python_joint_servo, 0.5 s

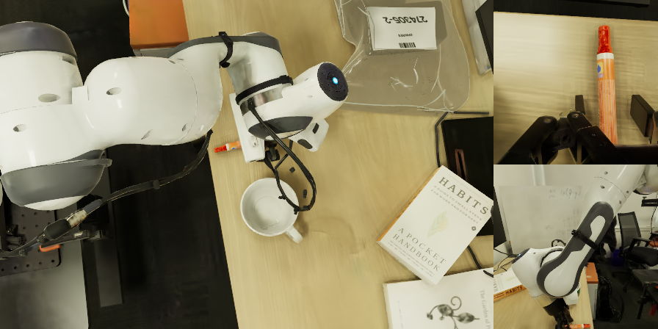R joints -2 57 8 -87 -8 119 3, 569 41 14, -42 -3 -90, -8 100 0, 48. Camera 523 -199 1147, 3 16 -99, 99 -17 0
arm.servo_j([-0.043, 0.989, 0.131, -1.519, -0.140, 2.080, 0.052])
arm.gripper.move(0.048)

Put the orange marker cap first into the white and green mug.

arm.servo_j([-0.043, 0.983, 0.131, -1.523, -0.140, 2.080, 0.053])
arm.gripper.move(0.044)
